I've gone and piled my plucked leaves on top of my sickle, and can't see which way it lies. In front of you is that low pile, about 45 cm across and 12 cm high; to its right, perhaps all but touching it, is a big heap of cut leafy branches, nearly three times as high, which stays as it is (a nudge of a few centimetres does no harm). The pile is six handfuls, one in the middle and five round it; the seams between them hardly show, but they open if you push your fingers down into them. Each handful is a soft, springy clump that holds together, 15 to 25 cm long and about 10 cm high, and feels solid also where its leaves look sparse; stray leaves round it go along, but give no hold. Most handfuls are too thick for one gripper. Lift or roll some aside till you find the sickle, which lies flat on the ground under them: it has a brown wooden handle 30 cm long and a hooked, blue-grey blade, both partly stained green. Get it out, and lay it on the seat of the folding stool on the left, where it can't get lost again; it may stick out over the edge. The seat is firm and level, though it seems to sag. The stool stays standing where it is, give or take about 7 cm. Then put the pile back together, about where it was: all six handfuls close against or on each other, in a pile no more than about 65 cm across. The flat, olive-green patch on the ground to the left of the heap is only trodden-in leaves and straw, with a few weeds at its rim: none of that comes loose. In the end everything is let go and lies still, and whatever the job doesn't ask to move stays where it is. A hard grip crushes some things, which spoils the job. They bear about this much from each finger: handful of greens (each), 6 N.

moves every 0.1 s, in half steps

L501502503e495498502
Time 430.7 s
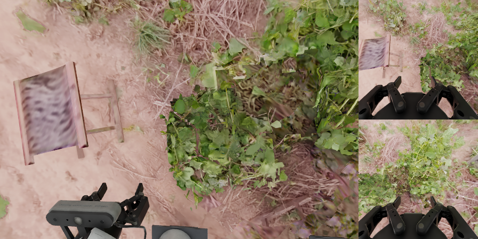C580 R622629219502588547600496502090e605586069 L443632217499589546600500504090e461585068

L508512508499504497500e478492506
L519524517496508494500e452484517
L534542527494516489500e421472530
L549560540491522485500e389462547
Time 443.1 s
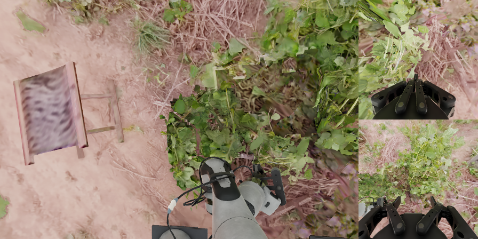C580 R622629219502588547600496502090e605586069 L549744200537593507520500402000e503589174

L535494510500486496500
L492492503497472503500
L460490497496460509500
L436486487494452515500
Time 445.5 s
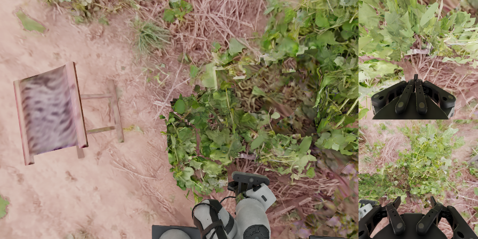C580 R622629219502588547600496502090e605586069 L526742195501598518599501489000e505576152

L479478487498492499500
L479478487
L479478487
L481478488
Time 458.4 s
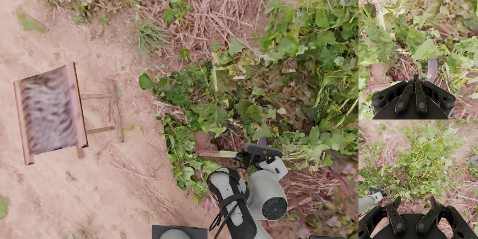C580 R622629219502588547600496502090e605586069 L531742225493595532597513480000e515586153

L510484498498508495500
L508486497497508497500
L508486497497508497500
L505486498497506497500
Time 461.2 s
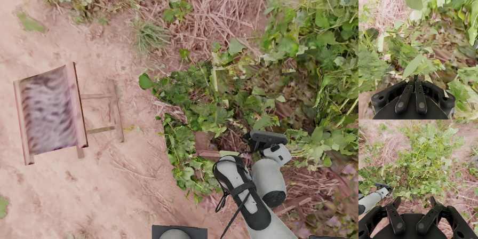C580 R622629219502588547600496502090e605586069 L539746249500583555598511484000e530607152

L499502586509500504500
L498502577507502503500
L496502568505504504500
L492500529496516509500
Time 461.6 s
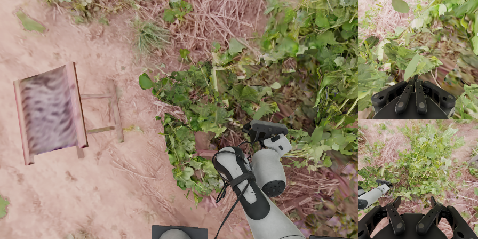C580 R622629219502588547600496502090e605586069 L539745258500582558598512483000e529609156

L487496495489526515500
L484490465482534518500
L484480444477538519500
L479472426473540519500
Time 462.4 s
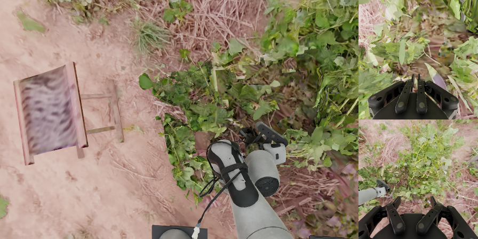C580 R622629219502588547600496502090e605586069 L534744245504592539579522443014e515594166

L454468433470544509500
L450468438473546508500
L452470439473546508500
L453470441475546509509
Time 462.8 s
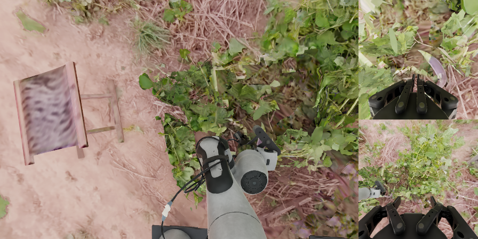C580 R622629219502588547600496502090e605586069 L528743237506597524562515423010e497585175

L453470441475546509509
L451472445476546510515
L449476446476548510506
L445480451479548509512
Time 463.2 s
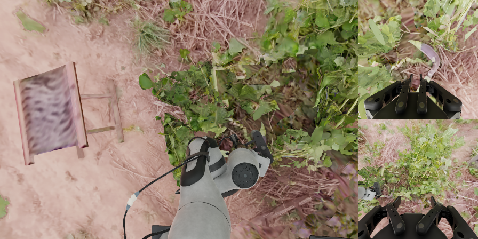C580 R622629219502588547600496502090e605586069 L521741229506599510540507409025e479580181

L446486454482550508507
L448490459484546506514
L454492464487540505508
L463490469489532506507
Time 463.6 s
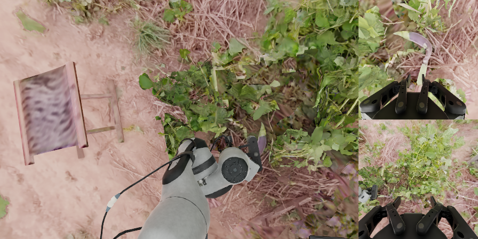C580 R622629219502588547600496502090e605586069 L513742224504600501517500401038e469579183

L477488477492520503500
L482488482494516504507
L483488484494516504507
L482488486494516504506
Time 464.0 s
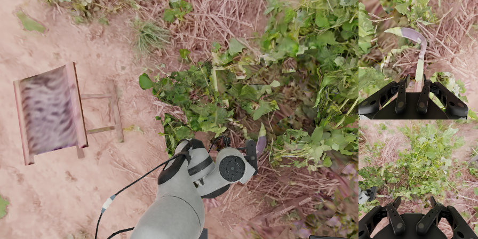C580 R622629219502588547600496502090e605586069 L510742221502600497506497400045e466579183

L482488486495514502500
L481488488495514502500
L480488485493514501500
L483488489495510502500
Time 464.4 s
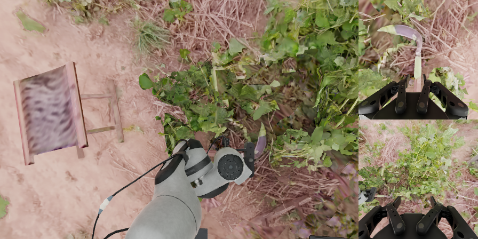C580 R622629219502588547600496502090e605586069 L507742220500600495498495400045e465579183

L490486492
L496486494
L500486494
L500486496
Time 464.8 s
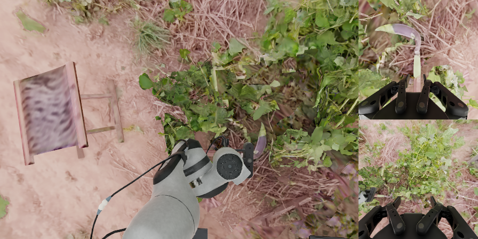C580 R622629219502588547600496502090e605586069 L507742220500600494496494400045e464579183

L500486496
L497486497
L496488498
L496490498
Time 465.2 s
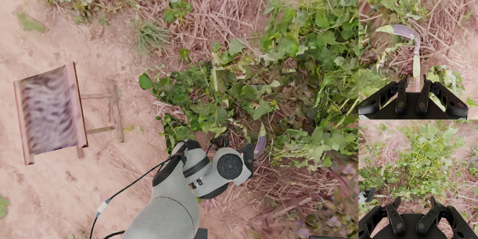C580 R622629219502588547600496502090e605586069 L507741219500600493497493400045e463578182

L498494499
hold
hold
hold
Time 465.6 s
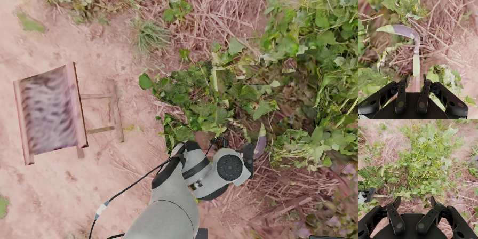C580 R622629219502588547600496502090e605586069 L506740219499600494497494400045e464578181

L502504501
L502504501
L502504501
L502504501
L502504501
L502504501
L504520500
L509538499
L511554500498500499500
L517566501
L521570507
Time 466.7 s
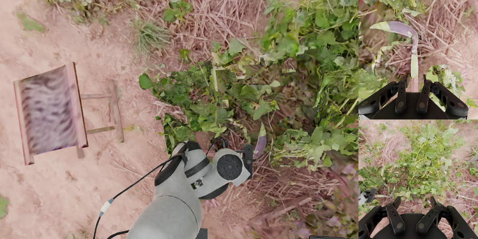C580 R622629219502588547600496502090e605586069 L506745217499600492497492400045e465580184

L521568511499500497500
L521562513
L517546516
L514540514
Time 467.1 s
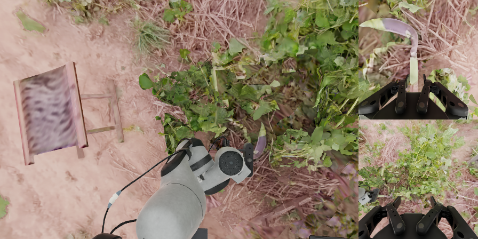C580 R622629219502588547600496502090e605586069 L508751217499599490496490401045e468585189

L512536514
L510534513
L512536512
L513536510
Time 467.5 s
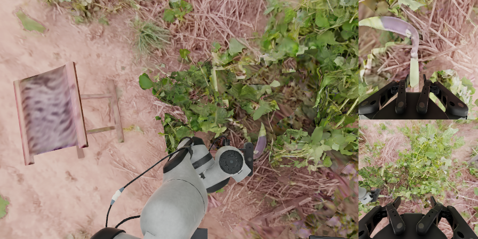C580 R622629219502588547600496502090e605586069 L508754217499600490497490401045e469587190

L511536509
L510530508
L509526510
L506520511
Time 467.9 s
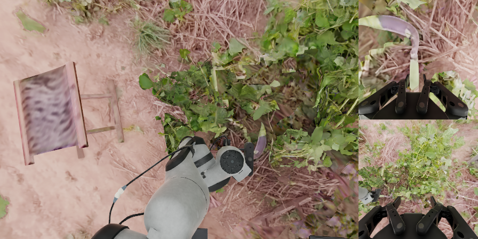C580 R622629219502588547600496502090e605586069 L509755217499600490497490401045e470589191

L506520511
L506520511
L506520511
L506520511
L506520511
L506520511
L506520511
L506520511
L506520511
L506520511
L504514510
L502508510507500499500
L502508510507500499460
L503508508506500500460
L502508505504500500460
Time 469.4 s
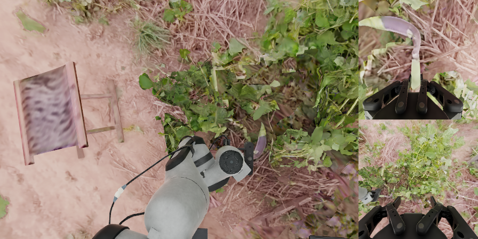C580 R622629219502588547600496502090e605586069 L509755218500600492497492400024e470589191

L502508501504500502472
L502508501502500501481
L502508501502500501481
L502508501502500501481
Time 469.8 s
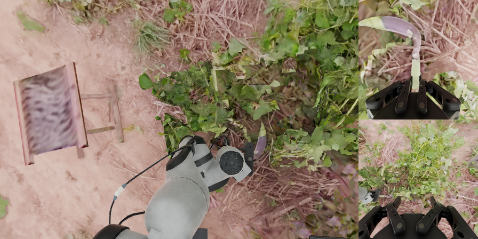C580 R622629219502588547600496502090e605586069 L509755218500600492497492400020e470588191

L502508501
L502508501
L502508501
L502508501
L506490500500500489490
L508470501500500480490
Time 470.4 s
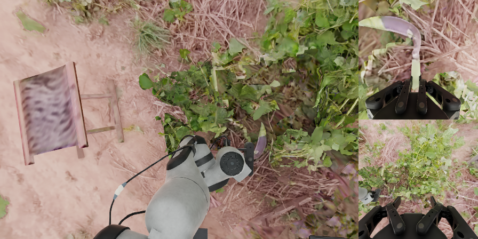C580 R622629219502588547600496502090e605586069 L509755218500600493497493400020e469588191

L513452501500500470490
L512436498497502464490
L512422498499500461490
L512414498499500461490
